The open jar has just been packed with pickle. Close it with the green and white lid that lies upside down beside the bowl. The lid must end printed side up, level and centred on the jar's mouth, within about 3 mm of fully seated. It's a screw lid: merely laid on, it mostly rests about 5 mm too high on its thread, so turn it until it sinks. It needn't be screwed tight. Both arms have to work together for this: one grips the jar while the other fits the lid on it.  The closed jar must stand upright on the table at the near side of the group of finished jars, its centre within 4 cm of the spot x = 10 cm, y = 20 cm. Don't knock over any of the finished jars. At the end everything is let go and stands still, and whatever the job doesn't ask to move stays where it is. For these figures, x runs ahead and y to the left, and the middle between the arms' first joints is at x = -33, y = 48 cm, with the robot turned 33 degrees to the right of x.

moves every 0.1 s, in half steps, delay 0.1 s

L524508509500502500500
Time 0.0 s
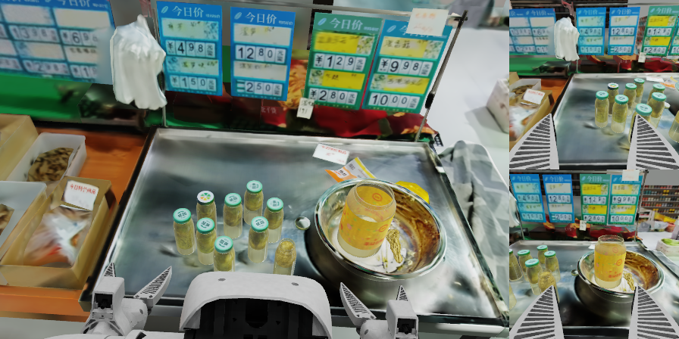C543 R573698371505539592600498496119e544643212 L443695379505536593600501494119e432642217

L549514516500506500500
L561520521498508500491
L565522525498508500491
L563520527500508502500
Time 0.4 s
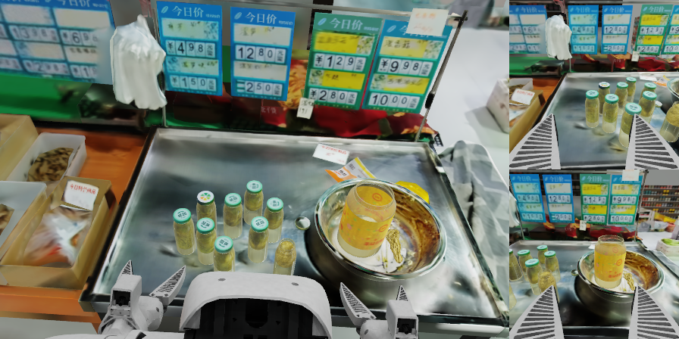C543 R573698371505539592600498496119e544643212 L453698382509537592600500490112e431648220

L563520525500508502493
L565520525498508500493
L565520527498508500500
L563520527500508502491
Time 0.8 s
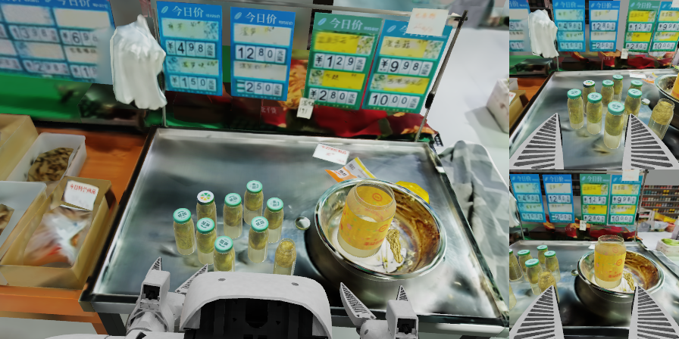C543 R573698371505539592600498496119e544643212 L467702386514538591599500485102e430659227

L563520527500508502491
L563520527500508502495
L564520529500508502500
L563520527500508502500
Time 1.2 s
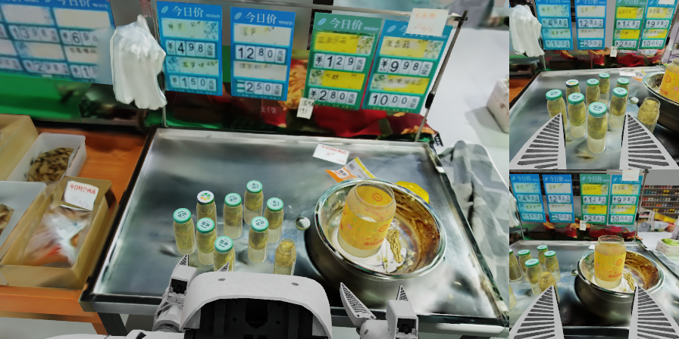C543 R573698371505539592600498496119e544643212 L481706391519538590598500479092e432669235

L563520527500508502500
L563520527500506502500
L564520529498506500500
L564520529498508500500
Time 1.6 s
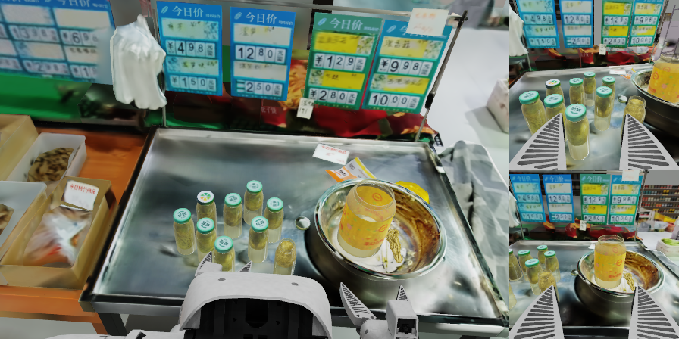C543 R573698371505539592600498496119e544643212 L494711396524539589596500474092e435677244

L564518529500508502500
L568518529500508502500
L564518529500506500500
L562518529500506500500
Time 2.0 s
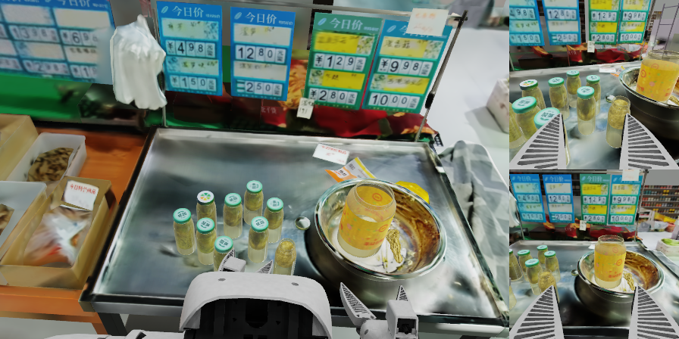C543 R573698371505539592600498496119e544643212 L508715400529540587595500468092e439683254

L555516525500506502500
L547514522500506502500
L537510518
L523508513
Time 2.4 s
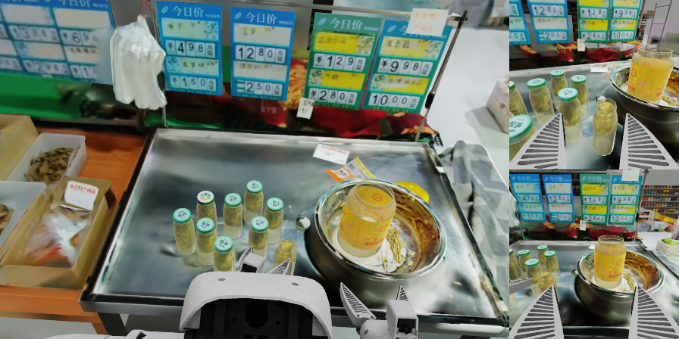C543 R573698371505539592600498496119e544643212 L519718404533540585593500464092e444687261

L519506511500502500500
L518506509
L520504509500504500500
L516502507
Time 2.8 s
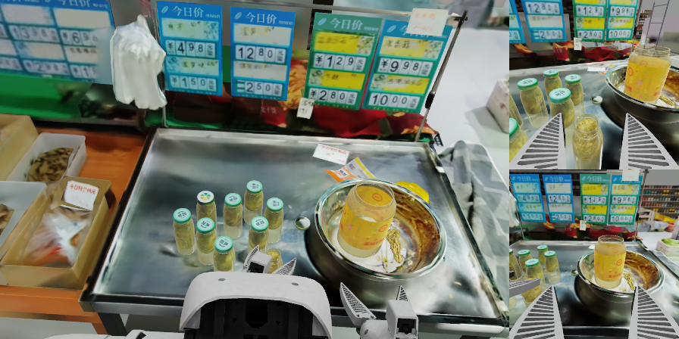C543 R573698371505539592600498496119e544643212 L523719406534540585593500463092e446688264

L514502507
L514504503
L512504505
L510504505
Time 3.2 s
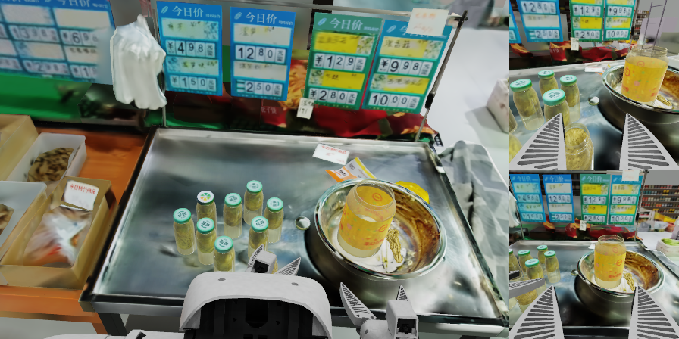C543 R573698371505539592600498496119e544643212 L526720407535541584592499462092e447689266

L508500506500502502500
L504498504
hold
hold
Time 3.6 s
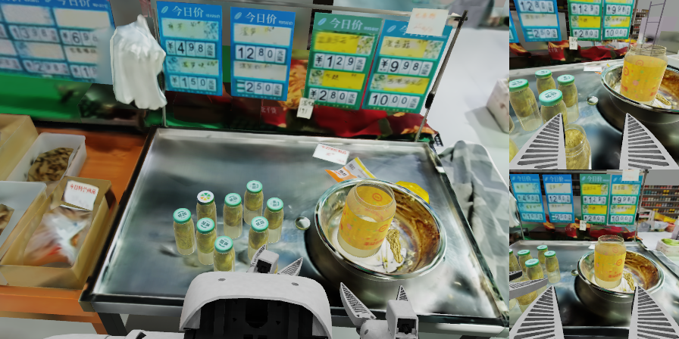C543 R573698371505539592600498496119e544643212 L527720407535541584592500461092e447689267

hold
L480494501
L460490500
L452518500500500500506
L462548496498500498506
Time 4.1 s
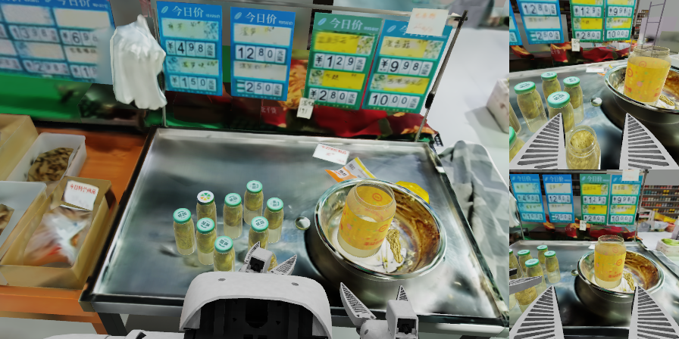C543 R573698371505539592600498496119e544643212 L522719408535540584592501461093e445689267

L480568499
L498572502
L502552502
L500538506
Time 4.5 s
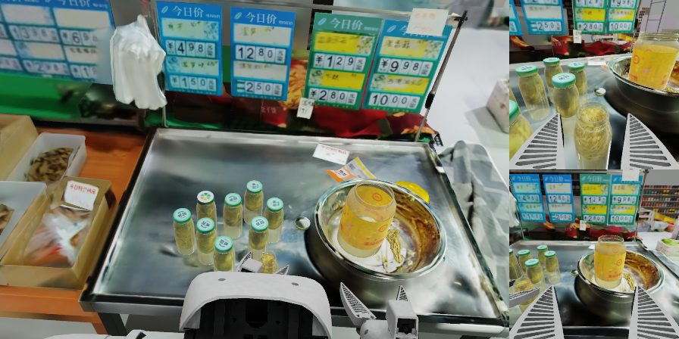C543 R573698371505539592600498496119e544643212 L518731408536541584592500461097e441689266

L500536508
L500536508
L500528508
L500522508
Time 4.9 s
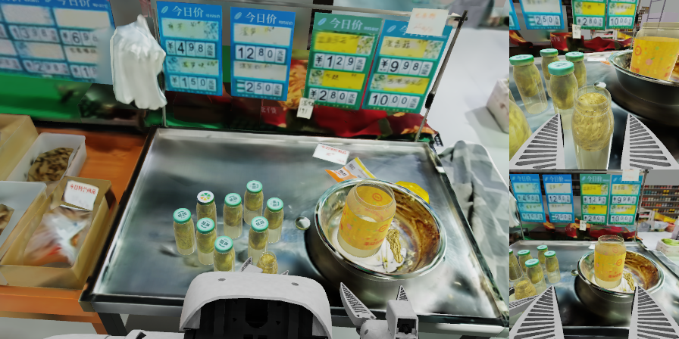C543 R573698371505539592600498496119e544643212 L519739409536541584592500461097e441689267

L500518506
L500514506
L498512506
L498510506
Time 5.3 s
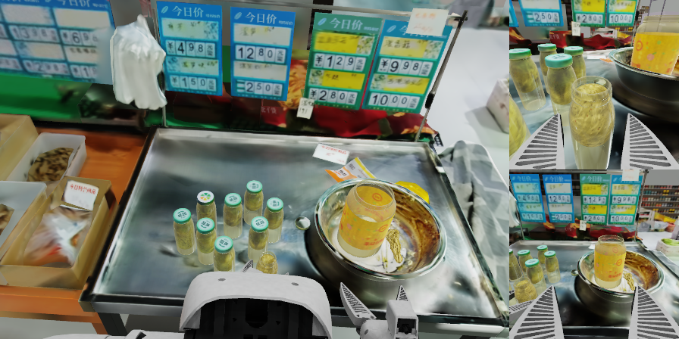C543 R573698371505539592600498496119e544643212 L519742410536541584592500461097e441690269

L498510506
L498510504
L498508504
L498502504500498500494
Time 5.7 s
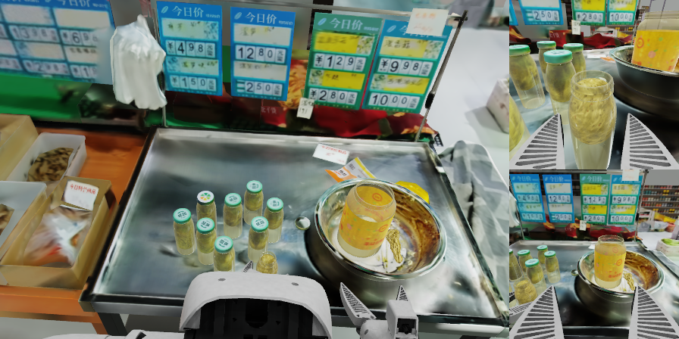C543 R573698371505539592600498496119e544643212 L519744410536541584592500461097e441690269

L498500504500498500494
L498500502500500498488
L500500500500500498488
L500500500500500500488
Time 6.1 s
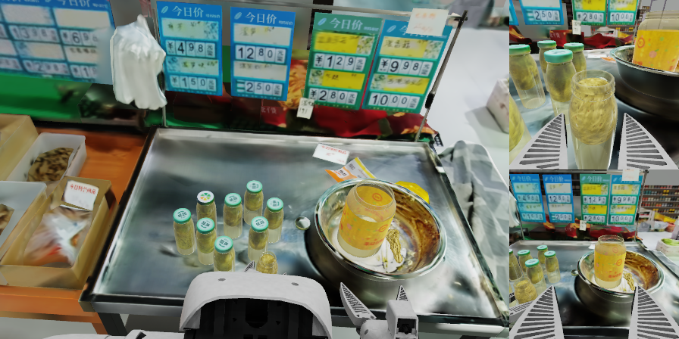C543 R573698371505539592600498496119e544643212 L519744411536541584592500461083e442690270

L500500500500500500488
L500500500500500500488
L500500500500500500488
L500500500500500500494
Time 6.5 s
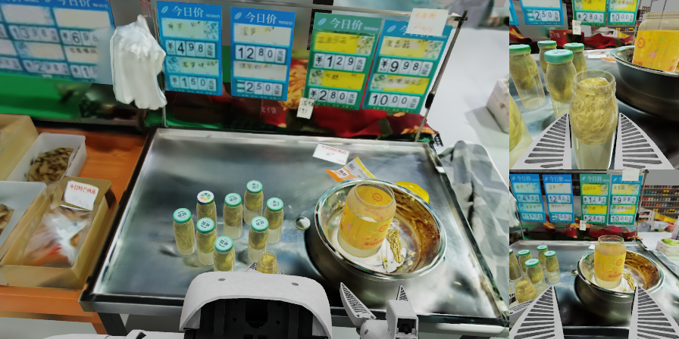C543 R573698371505539592600498496119e544643212 L519744411536541584592500461072e442690270

L500500500500500500494
L500500500500500500494
L500500500500500500504
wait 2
L498484506
L497468510500498500500
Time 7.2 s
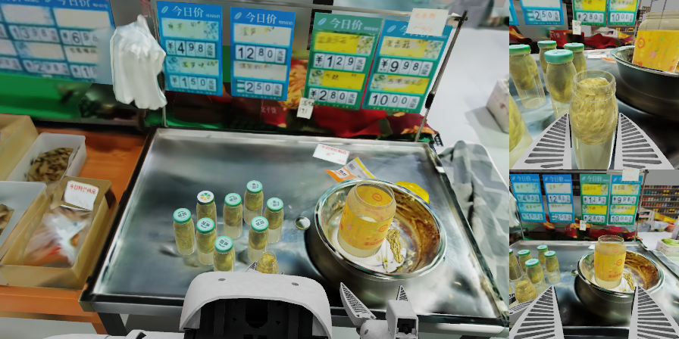C543 R573698371505539592600498496119e544643212 L519744411536541584592500461071e442690270

L493470526502494500500
L494482534502492500500
L494494534502492500500
L492496530502494500500
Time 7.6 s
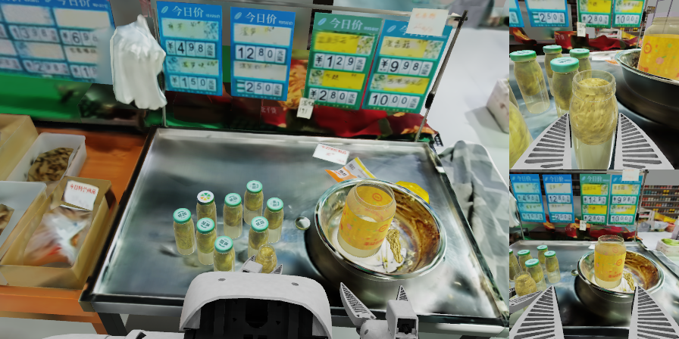C543 R573698371505539592600498496119e544643212 L518741415533541585593500464071e444690272

L493494520
L497498514
L498504508
L498506508502498500500
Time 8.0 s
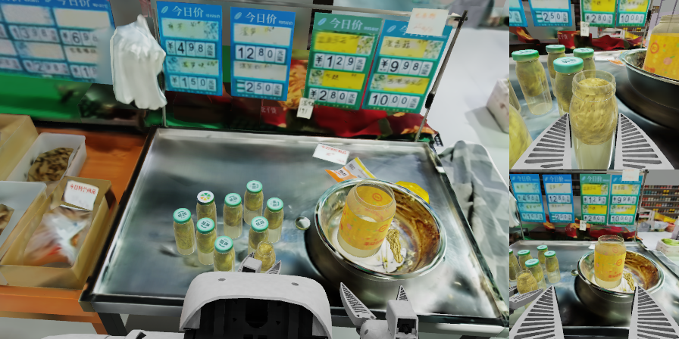C543 R573698371505539592600498496119e544643212 L517742418531541586594500466071e445691274

L498504508
L498504508
L498504508
L498502508500498498500
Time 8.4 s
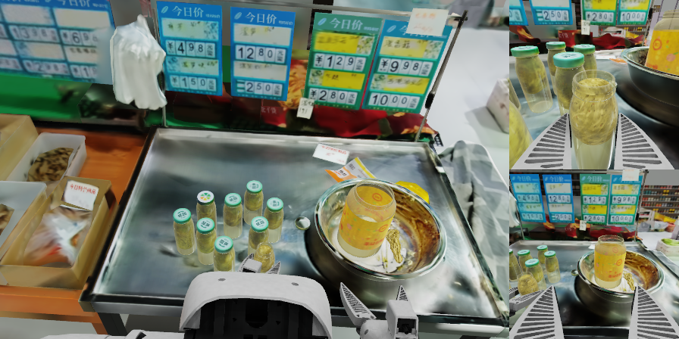C543 R573698371505539592600498496119e544643212 L517744419530541586594500467071e445691275

L498502504
hold
hold
hold
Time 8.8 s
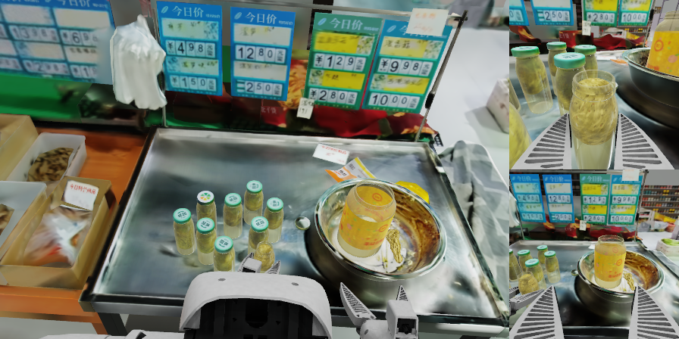C543 R573698371505539592600498496119e544643212 L517744419530541586594500467071e446691275

L498502500500498500521
L498502500500500500521
L500500500500500500515
hold
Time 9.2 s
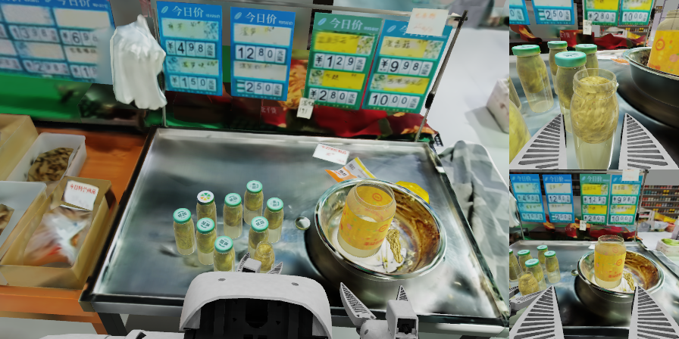C543 R573698371505539592600498496119e544643212 L516745419530541586595500468090e446691275

hold
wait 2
R489518519500500500495 L495486480
R478538535500502500495 L488472461502502500500
R470548548502502500488 L483470447502506500500
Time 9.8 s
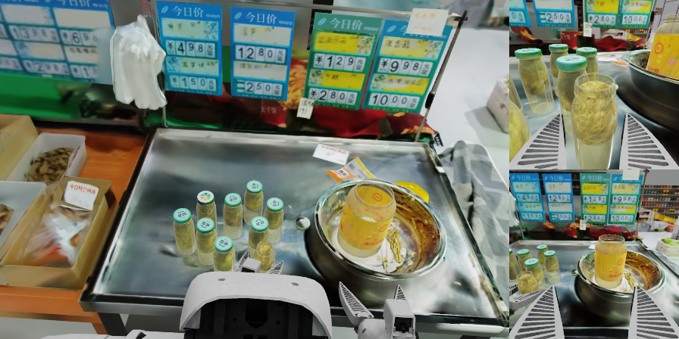C543 R572700373505539592600499495116e545646214 L516742418530540587595499468091e445691273

R470548550502502500491 L481470443502508502500
R471548552 L479468445502510502500
R471548552502500500490 L482464453506514500500
R471546552502502500490 L486462461508520498500
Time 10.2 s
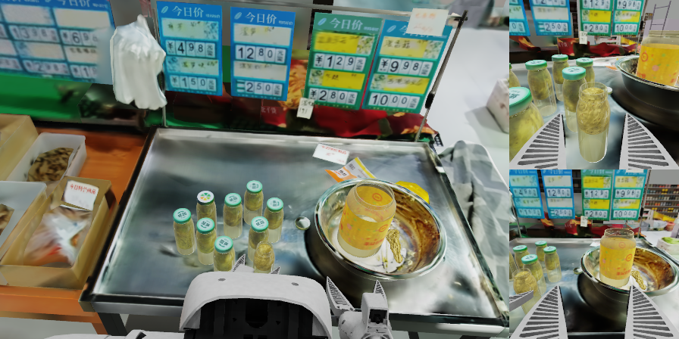C543 R566710382506538592600499494102e544658221 L513734409535537586593500462091e438687264

R471546554502502500494 L490456464508522496500
R484524535 L493472478506514498500
R484526535502502500486 L497476488506514498500
R476536543502502500486 L497470490508518496500
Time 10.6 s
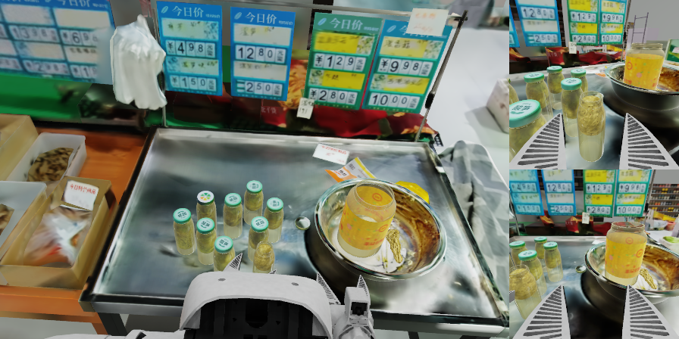C543 R561718390507538592600499493090e543666228 L511727404546532583588500452091e429684260

R471544554502502500494 L494462492510522494500
R484522537 L498478494506514496500
R482522537502500500491 L496478496506514498500
R478532545502502500491 L494470498508518496500
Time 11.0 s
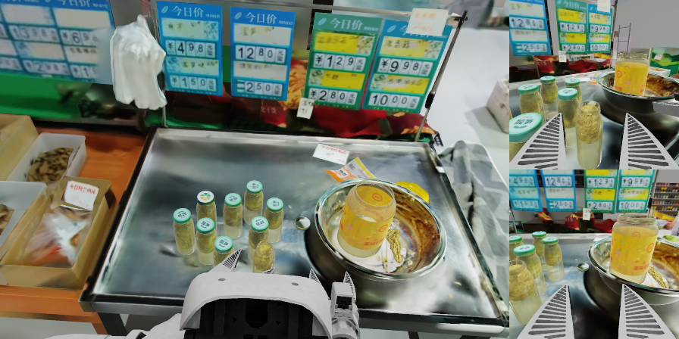C543 R557726397508538592600499492077e541672235 L510721403556526578581499442091e422682261

R473540555502502500494 L488464501510522494500
R482520539 L496480498506514496500
R484520541e506526536 L492478500506514498494
R481530551504502502500e506530548 L490470501506520494494
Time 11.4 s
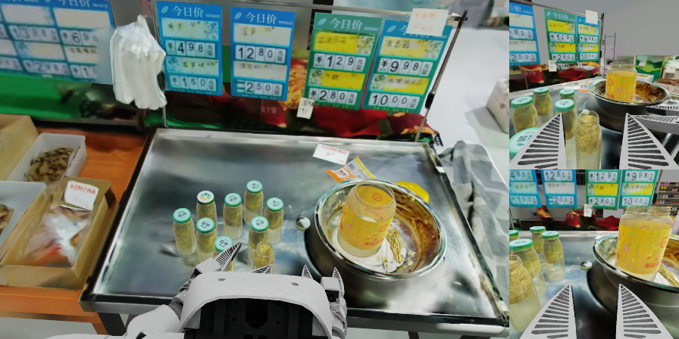C543 R553733405509538592600499491069e540678243 L508715402566520573574499433090e416681264

R475538561 L484464505508522494495
R484520541 L492480502506512498500
R486516543 L492478504506512496494
R485526555 L488470503506520494495
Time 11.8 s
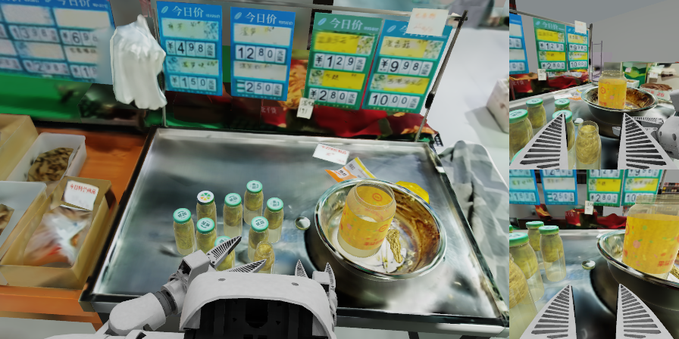C543 R550740413509537593600499490069e540683252 L506710403574515565566499425083e411680269

R481532567502502500500 L480464507508522494500
R488516545 L488478507506512496500
R492512548e512518545 L488478507504512496496
R495518560504502502500e515522559 L486470503506518492500
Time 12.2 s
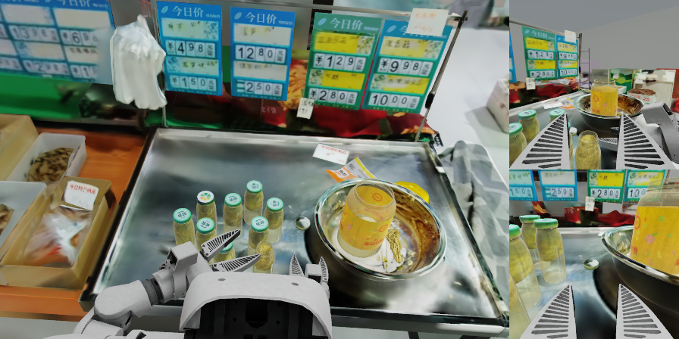C543 R548746423510537592599499489069e539686263 L504704403582509556557499418078e407679275

R496522574 L480464509508522492500
R495510550 L486478509504512496500
R499506550 L489480511504508498500
R503514554 L490482503502510496500
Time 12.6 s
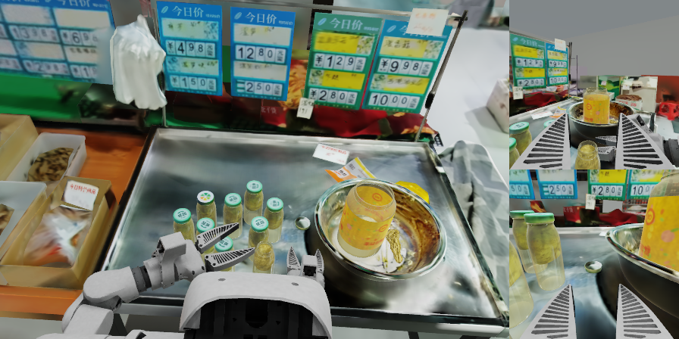C543 R547751433510536593599500489069e541689273 L502699404588503547547499412075e405679282

R507512558 L488482507504510496500
R507508550 L490486506504508496500
R506502532 L494490504502506498500
R505500526502502500500 L496496502
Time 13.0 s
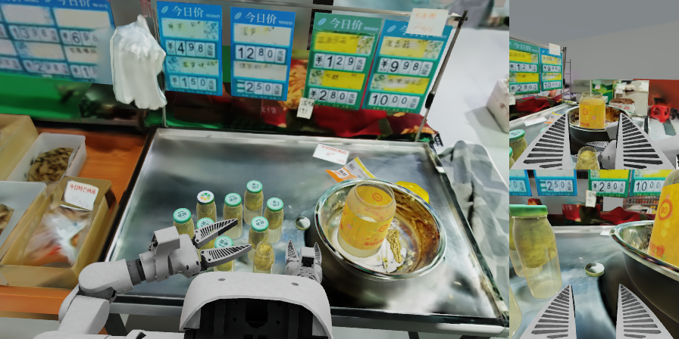C543 R548754442511536593599499489069e541690283 L500696405591500542542500409075e404679287

R505502526e513504527
R507502526e515504527
R501500522
R501498516
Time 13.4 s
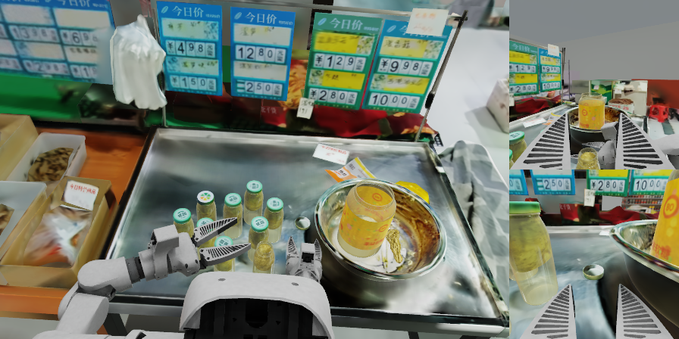C543 R549756446511535593599499488069e542690288 L500695405591500541541500409075e404679288

R499498514
R499500514502502502500 Le490492503
R499500514 Le490492503
R501498514
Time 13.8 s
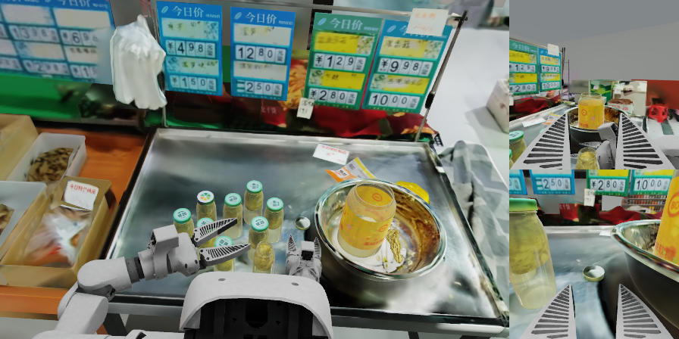C543 R549756448512535593599500488069e542690290 L500695405591500541541500409075e403678288

R503496510
R502496506
R502498504
R502498502
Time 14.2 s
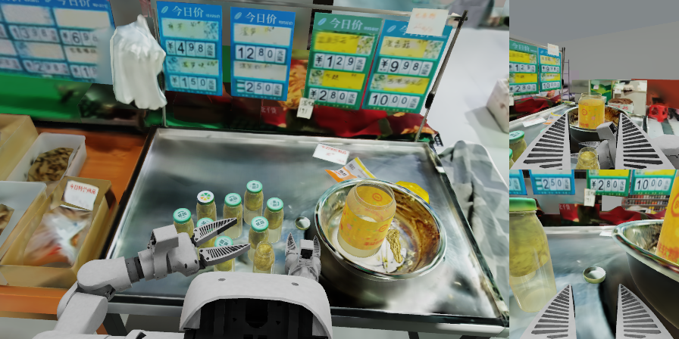C543 R548756449512535593599500488069e542690292 L500695405591500541541500409075e403678288

R502496502
R502496502
R502498502
hold
hold
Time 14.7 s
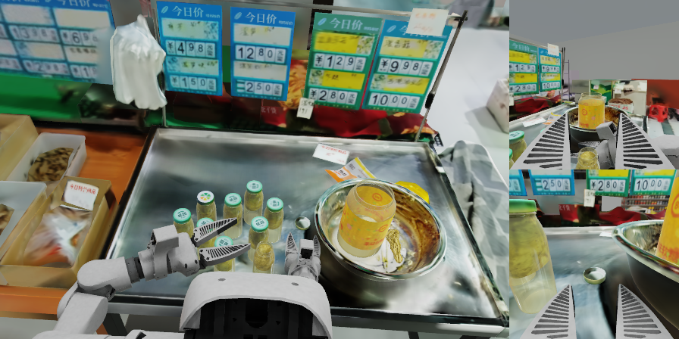C543 R548756450512535593599500487069e542690293 L500695405591500541541500409075e402678288

hold
R505506524
R508514548500502500500
R507512562
R505508560502502500500
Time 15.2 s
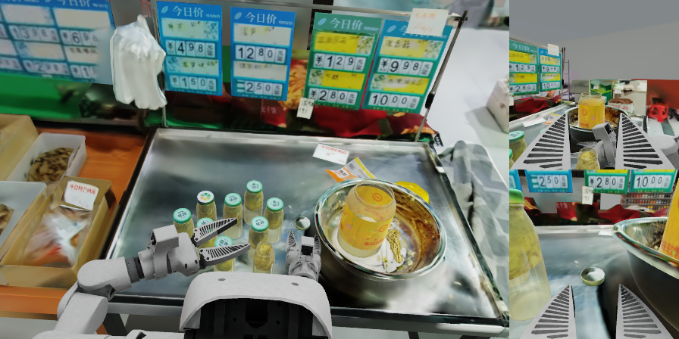C543 R550759455513535593599500486069e542689299 L500695405591500541541500409075e402678288

R505504552
R502502542
R502500530
R501500524500502500500
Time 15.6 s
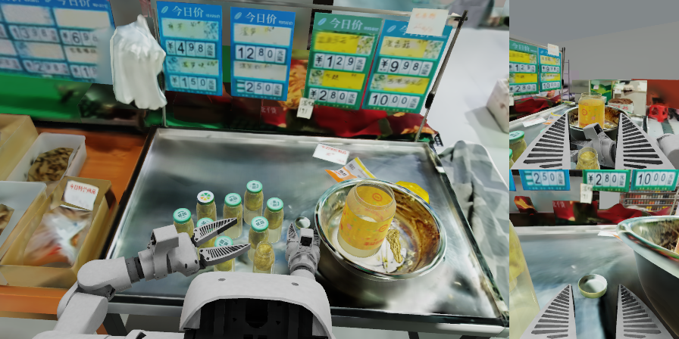C543 R551761464514534593599500485069e541686311 L500695405591500541541500409075e402678288

R501500520
R499500520
R501500516
R501500514
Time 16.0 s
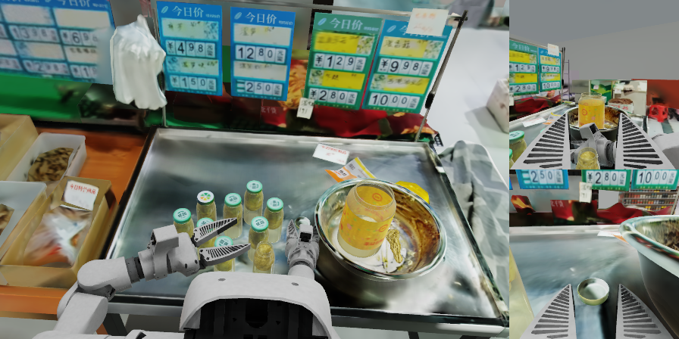C543 R551761467514535593599500485069e541684317 L500695405591500541541500409075e402678288

R501500512
R501500512
R499500514
R499500510
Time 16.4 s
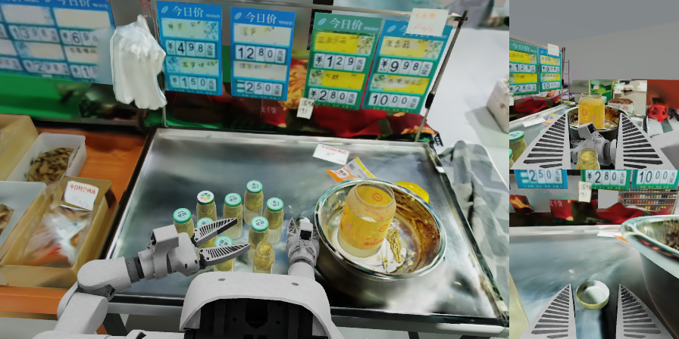C543 R552762469515535593599500484069e541682321 L500695405591500541541500409075e402678288

R498498506500500500495
R498500502500500500495
R498500500500500500491e508504500
R500500500500500500491e510504497
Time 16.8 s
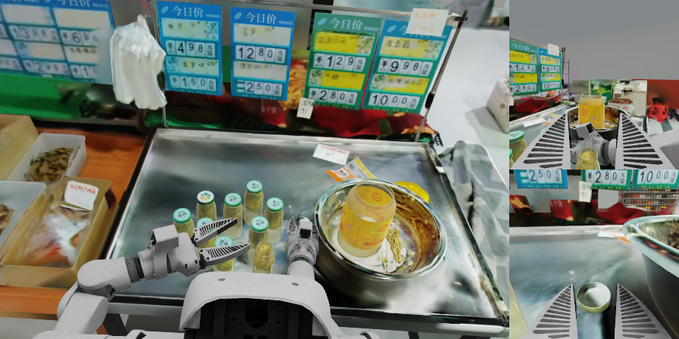C543 R551762470515535593599500484063e541681323 L500695405591500541541500409075e402678288

R500500500500498498491
R498500500500498500491
R496502500500498500491
R500506496500500500491
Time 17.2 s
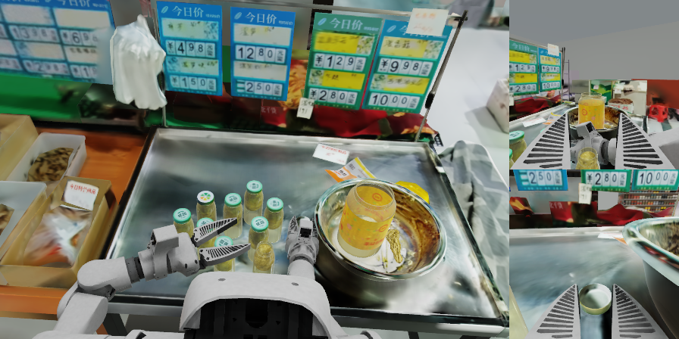C543 R551761471515534593599500484051e542681323 L500695405591500541541500409075e402678288

R498504498500500500495
R498504498500500500495
R498502498500500500495
R500502498500500500506
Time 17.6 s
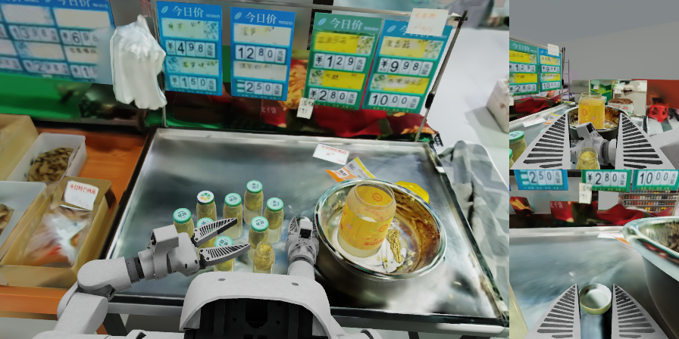C543 R551761471515534593599500484051e542681323 L500695405591500541541500409075e402678288

hold
hold
R495494472502496500500
R489484446504492502500
R484482427506490506500
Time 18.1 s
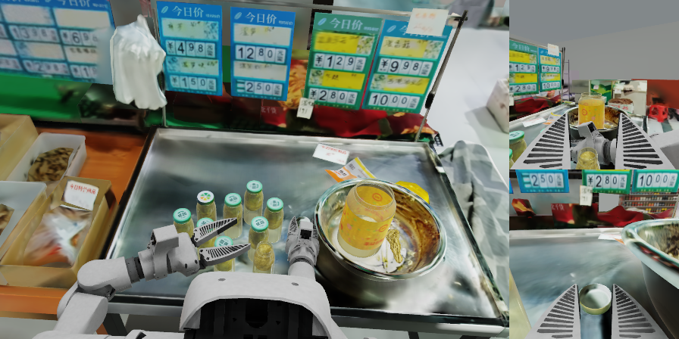C543 R551759468513532594599501486051e543684317 L500695405591500541541500409075e402678288

R484480425506490508500
R482476425506490510500
R489486450504494506500
R485476447505492516500
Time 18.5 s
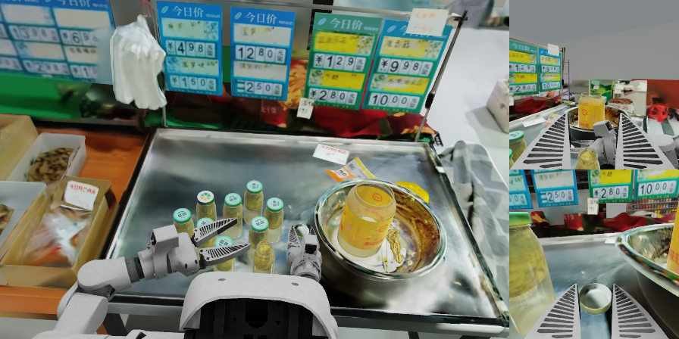C543 R548754455505528596599507492051e547691297 L500695405591500541541500409075e402678288

R477452437508488530500
R485448435508490534500
R485456445506492534500
R484452453504492536500
